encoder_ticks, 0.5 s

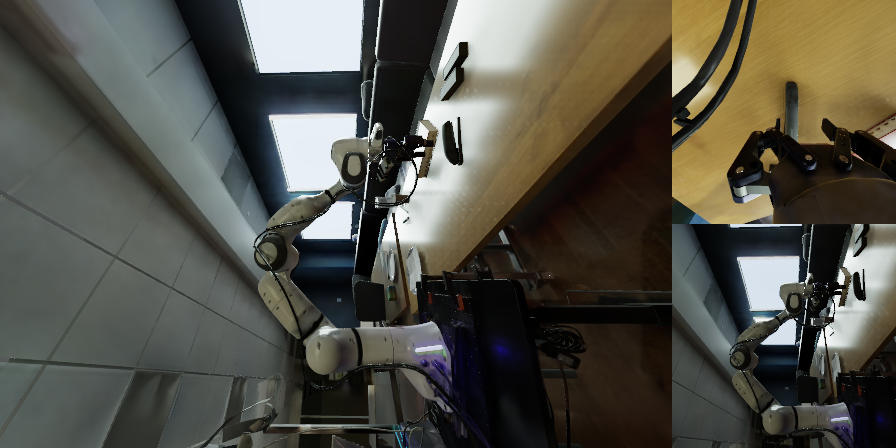R joints 5 45 -10 -100 11 143 -7, 658 -47 109, -1 1 -100, 10 99 1, 75. Camera 184 -760 414, 27 96 3, 0 3 -100
2106,2558,1932,913,2177,3680,1971,75

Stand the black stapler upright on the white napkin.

2089,2602,1934,979,2177,3661,1961,75
